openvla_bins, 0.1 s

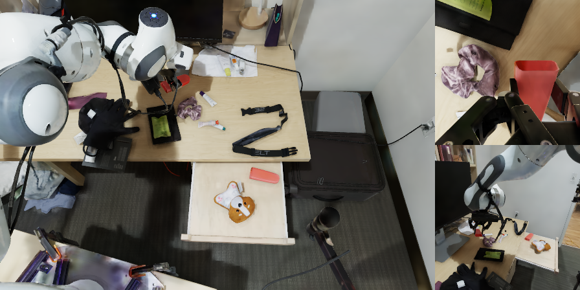R -171 -224 1016, -5 26 96, -59 -79 18, 41. Camera 928, 0 -45 -89

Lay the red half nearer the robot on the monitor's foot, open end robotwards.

125 122 132 131 126 115 6
